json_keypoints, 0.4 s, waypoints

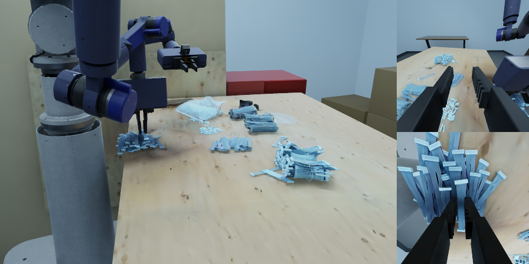R 199 16 43, -1 -10 -99, 100 -4 -1, 8. L 375 79 200, -7 -98 -18, -100 7 -1, 23. Camera -4 -915 365, 36 87 -33, 93 -38 0
{"right": {"points": [200.3, 28.6, 162.0, 185.0, 17.0, 42.7, 213.3, 15.9, 42.5]}, "left": {"points": [383.8, 197.0, 221.1, 353.6, 80.9, 199.7, 396.7, 77.6, 200.0]}}

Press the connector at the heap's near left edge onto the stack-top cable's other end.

{"right": {"points": [200.7, 29.4, 157.6, 188.0, 17.7, 38.3, 211.1, 16.8, 38.2]}, "left": {"points": [383.8, 197.0, 221.0, 353.6, 80.8, 199.5, 396.7, 77.6, 199.9]}}
